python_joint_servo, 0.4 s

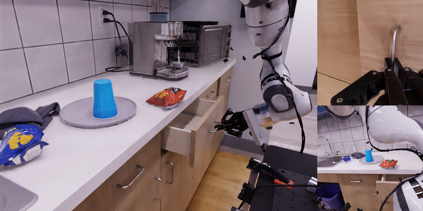R joints -33 56 -30 -119 121 104 -70, 397 -426 -119, 87 4 -49, 49 2 87, 8. Camera 177 443 317, 48 -80 -36, -86 -51 0
arm.servo_j([-0.570, 0.985, -0.523, -2.079, 2.106, 1.811, -1.222])
arm.gripper.move(0.008)

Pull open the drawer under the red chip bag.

arm.servo_j([-0.675, 0.994, -0.572, -2.141, 1.999, 1.712, -1.298])
arm.gripper.move(0.000)
